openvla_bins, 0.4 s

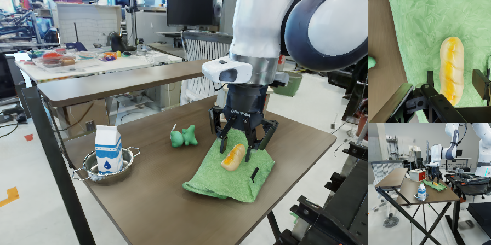R 115 67 497, -5 89 46, 85 27 -44, 54. Camera 312, 5 -89 -46

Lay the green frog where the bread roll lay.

133 107 113 127 129 128 156
